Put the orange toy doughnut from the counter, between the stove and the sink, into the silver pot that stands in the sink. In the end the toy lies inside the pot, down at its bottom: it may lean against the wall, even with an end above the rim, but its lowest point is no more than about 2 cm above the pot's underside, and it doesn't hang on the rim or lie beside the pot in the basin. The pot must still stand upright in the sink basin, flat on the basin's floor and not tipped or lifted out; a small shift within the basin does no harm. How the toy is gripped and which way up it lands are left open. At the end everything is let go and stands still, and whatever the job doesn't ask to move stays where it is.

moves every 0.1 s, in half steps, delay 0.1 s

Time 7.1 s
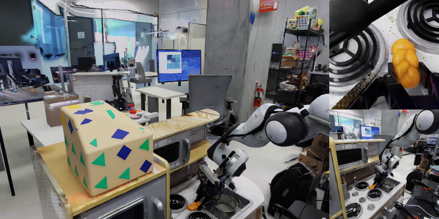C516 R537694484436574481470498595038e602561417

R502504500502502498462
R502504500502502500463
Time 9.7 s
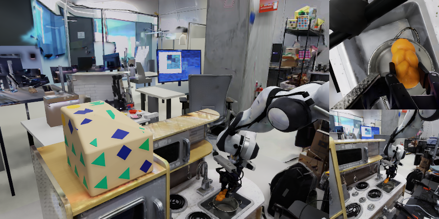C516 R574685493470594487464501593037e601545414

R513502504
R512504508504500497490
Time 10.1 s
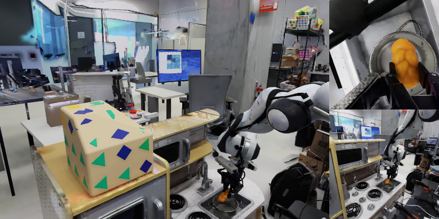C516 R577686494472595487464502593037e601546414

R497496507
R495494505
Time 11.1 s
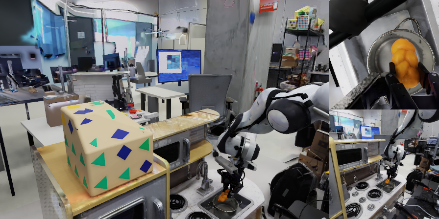C516 R576686495472595488463501593037e601546414

R500496498
R500496498
R502496498
R502496498
R502496498
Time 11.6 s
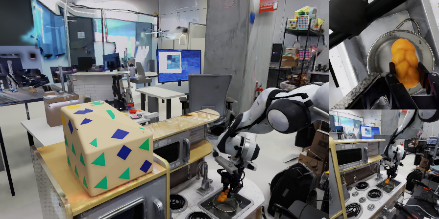C516 R576686495472595489464501593037e601546414

R502496498
R501498496
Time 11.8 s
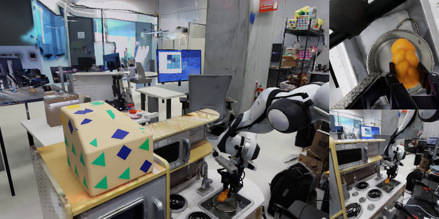C516 R576686495472595489464500593037e601546414

R501500496
R501500496
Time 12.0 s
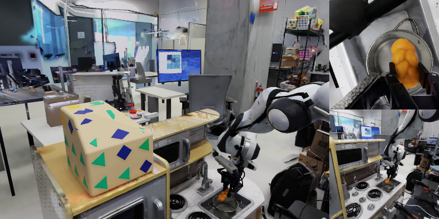C516 R576686495472595488464501593037e601546414

R501500496
hold
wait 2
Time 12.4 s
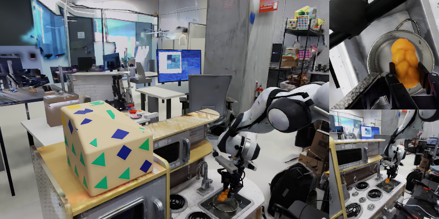C516 R576686494472595488464501593037e601545414

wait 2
R504524501500504500490
R506546501500508500490
R507568505500510500490
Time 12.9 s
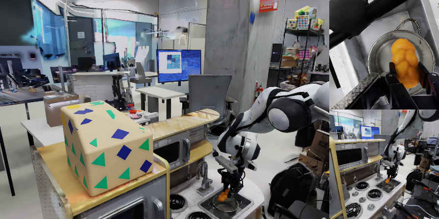C516 R577686494471595488464501593037e602546414

R508582509500510500490
R504582513502510500490
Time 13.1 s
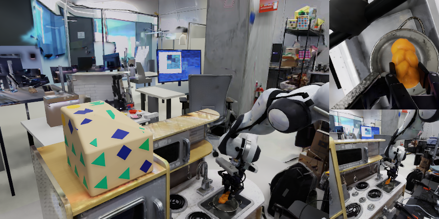C516 R578690492472595488465502594037e602548415

R498576521502510502490
R492566524502508502490
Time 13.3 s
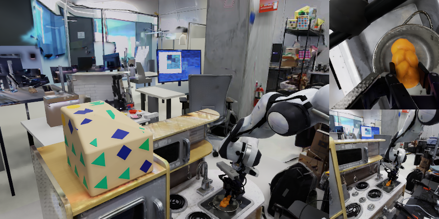C516 R579695492472595488467502594037e602550416

R491558526503506504490
R491550526503506504490
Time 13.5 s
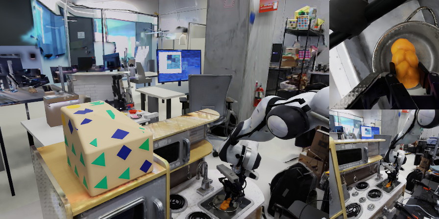C516 R579698492472595488467502594037e602553416

R493544526503506504490
R492542524502506502490
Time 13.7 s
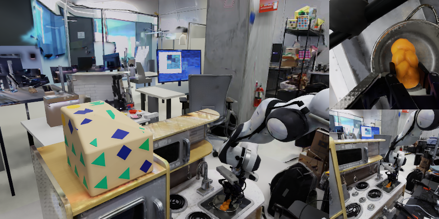C516 R579700492472595488467502594037e603555417

R492542524502506502490
R492542522502506502490
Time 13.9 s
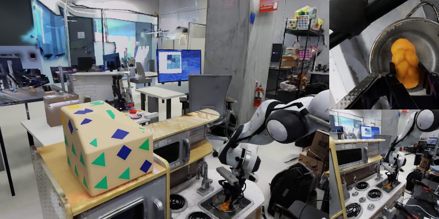C516 R579701492472595488467502594037e603556417

R491542520502506502490
R491536520502506502490
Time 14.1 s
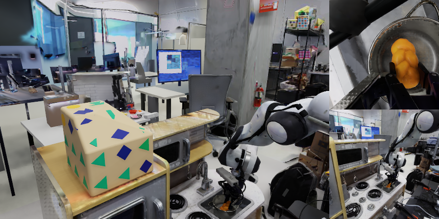C516 R579702492472595488466502594037e603558417

R493530520502506502490
R493526520502506502490
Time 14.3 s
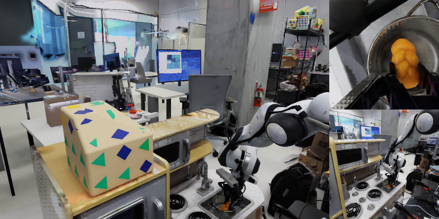C516 R579703492472595488466502594037e603558417

R493522520502508502490
R493522520502508502490
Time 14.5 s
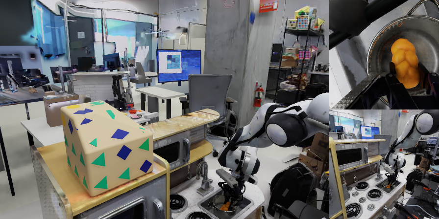C516 R579703493472595488466502594037e603559417

R493522518502508502490
R493520516502506502490
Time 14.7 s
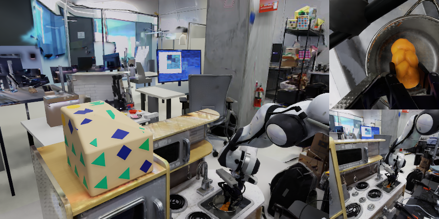C516 R579704493471595489468502595037e603560417

R494516513
R496508511
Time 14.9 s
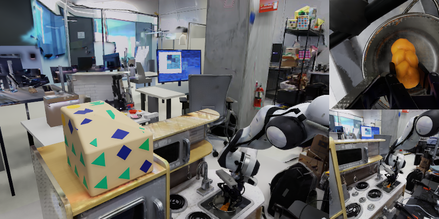C516 R578706494471595490469501595037e603561418

R497502507
hold
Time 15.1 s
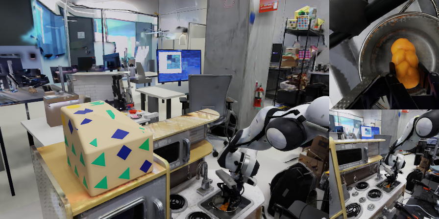C516 R578706495471595490470501595037e603562418

hold
hold
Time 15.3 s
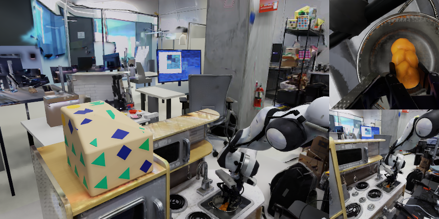C516 R578706495471595490470500595037e603562418

hold
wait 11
R502500498500498500514
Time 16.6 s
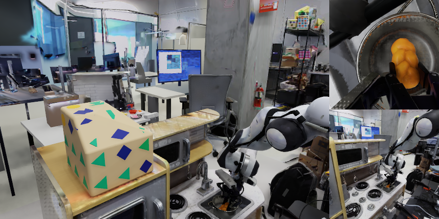C516 R578706495471595490470500595037e603562418

R502500498500498500514
R502498498500498500514
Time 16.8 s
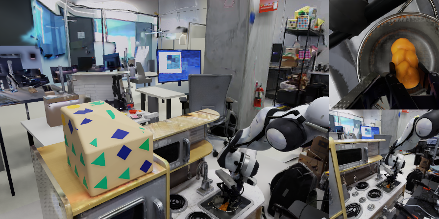C516 R578706495471595490470501595042e603563418

R500496498500498500508
R500480502
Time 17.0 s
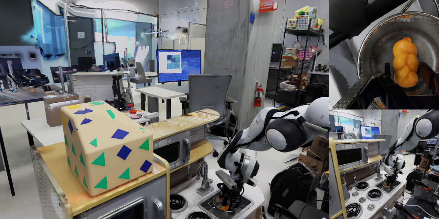C516 R578707495471595490470501595051e603563418

R500468502
R504442501
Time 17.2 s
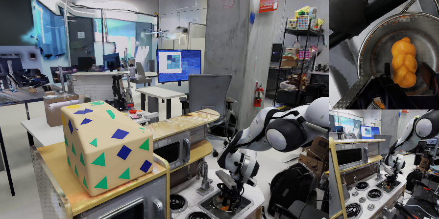C516 R578707495471595490470501595051e603563418

R506418499
R510388490
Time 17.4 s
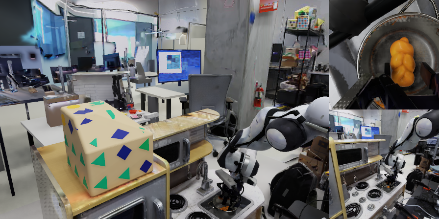C516 R578704496471595491470500595051e603561417

R512366479
R516360465
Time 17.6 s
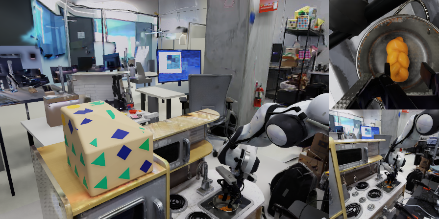C516 R578698497471595492471499596051e603556417

R522360451
R522382445494496501500
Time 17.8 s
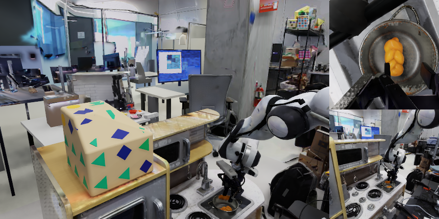C516 R579690497471595493471498596051e603548415

R522404443494496501500
R518434452494494501500
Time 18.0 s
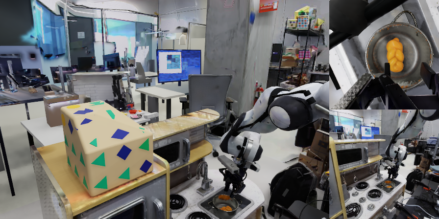C516 R580683495471595493472498596051e603542414

R515454459494494501500
R511468470496494501500
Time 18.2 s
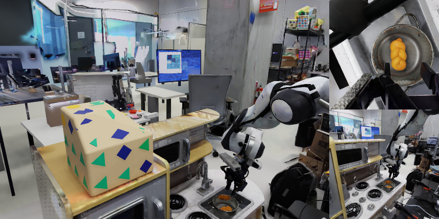C516 R581681493471595492472499596051e603539413

R508474476496494501500
R507476480498494500500
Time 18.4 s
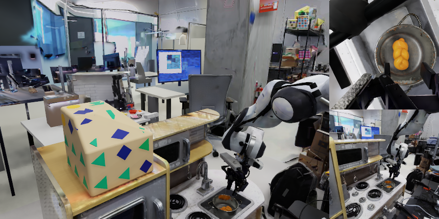C516 R581681492471595492472500596051e603538413

R505474483498494500500
R503474485498494500500
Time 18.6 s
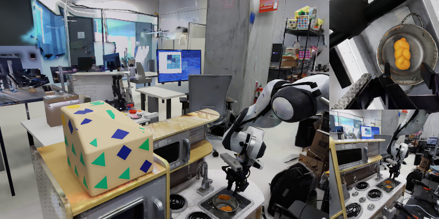C516 R582680491471595491471500596051e603537412

R500478490
R501486494
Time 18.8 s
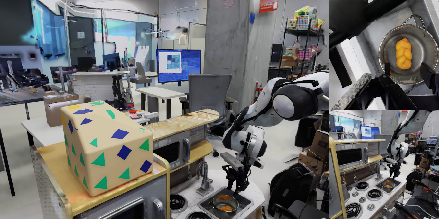C516 R582678490471595491470500595051e603535412

R502496498
R502504500
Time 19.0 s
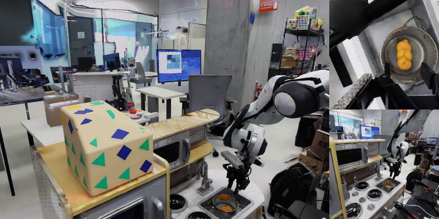C516 R582677490471595490469500595051e604534411

R500508502
R498508502
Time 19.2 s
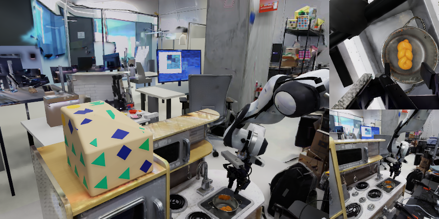C516 R582677490471595490469501595051e604534411

R499506504
R499506504
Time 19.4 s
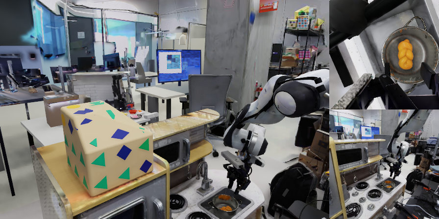C516 R582677489471595490469501595051e604534411

R499506504
R499506504
R499506504
R499506506
R499506506
R499504506
R497504507
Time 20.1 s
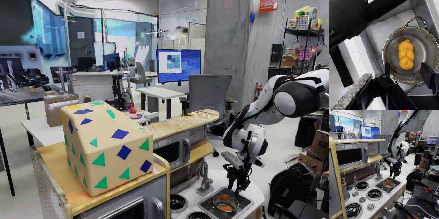C516 R582677489471595490469501595051e604534411

R497502507
R499502506
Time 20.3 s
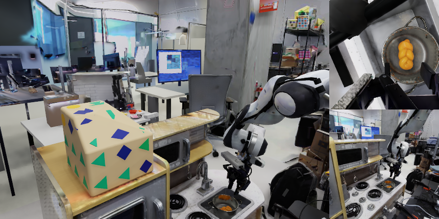C516 R582677490471595490469501595051e604534411

hold
hold
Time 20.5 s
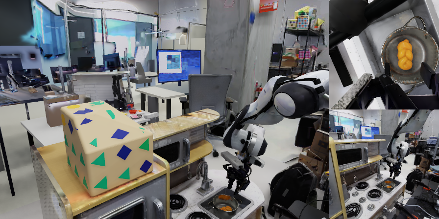C516 R582678490471595490469500595051e603535411

hold
hold
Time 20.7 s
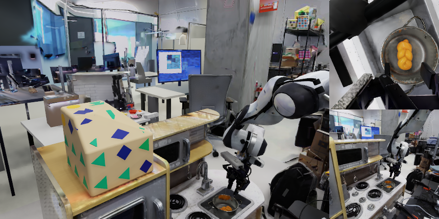C516 R582678490471595490469500595051e603535411

hold
hold
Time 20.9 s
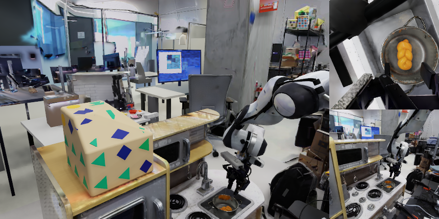C516 R582678490471595490469500595051e603535411

hold
hold
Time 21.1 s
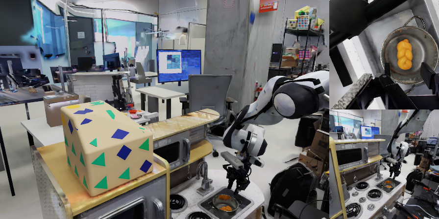C516 R582678490471595490469500595051e603535411

hold
hold
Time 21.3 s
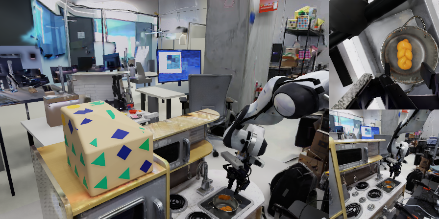C516 R582678490471595490469500595051e603535412

hold
hold
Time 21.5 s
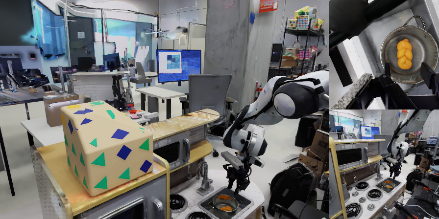C516 R582678490471595490469500595051e604535412

hold
hold
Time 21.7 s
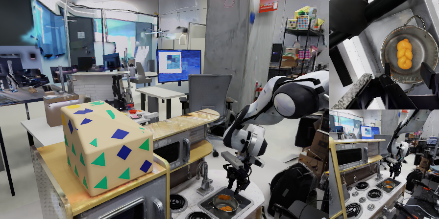C516 R582678490471595490469500595051e604535412

done
